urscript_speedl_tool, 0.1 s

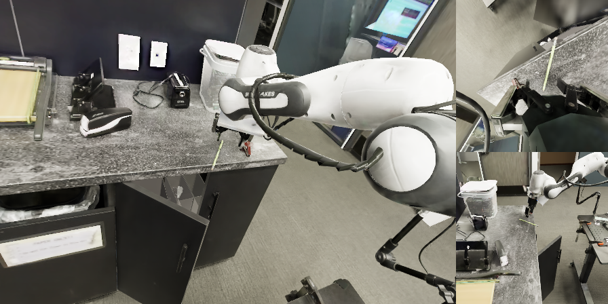R 128 487 723, 1 98 21, -100 -1 7, 69. Camera 551, 15 59 80, 97 -25 0

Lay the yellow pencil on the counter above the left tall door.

speedl(in_tool([0.009, 0.025, 0.002, 0.01, 0.02, 0.09]), a=5)
rq_move(43)
